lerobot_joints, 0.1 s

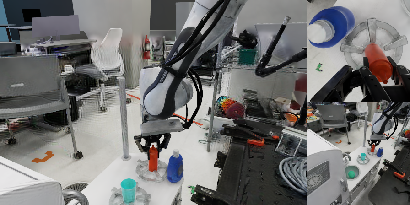R joints -22 72 6 -84 -16 156 40, 615 -172 76, 0 0 -100, 71 70 0, 33. Camera 281 425 567, 45 -81 -37, -88 -48 0
{"j1.pos": -22.0, "j2.pos": 72.2, "j3.pos": 5.8, "j4.pos": -84.3, "j5.pos": -15.9, "j6.pos": 156.2, "j7.pos": 39.6, "grip.pos": 38}

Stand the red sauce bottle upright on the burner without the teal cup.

{"j1.pos": -21.7, "j2.pos": 71.9, "j3.pos": 5.7, "j4.pos": -84.5, "j5.pos": -15.8, "j6.pos": 156.0, "j7.pos": 39.8, "grip.pos": 0}
